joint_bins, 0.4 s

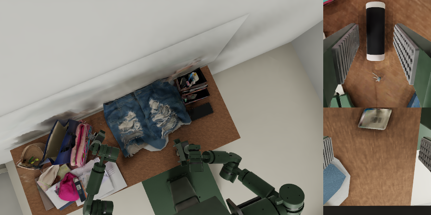R joints 134 -110 45 85 37 -118 -15, 320 -64 69, -10 22 -97, -99 12 12, 84. L joints -132 -90 134 -70 -14 98 -75, 597 332 36, 21 15 -97, 58 -81 0, 36. Camera 484 -30 1458, 9 -4 -100, -40 -92 0

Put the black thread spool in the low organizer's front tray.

128 128 128 128 128 128 128 254 129 127 128 137 129 119 129 114
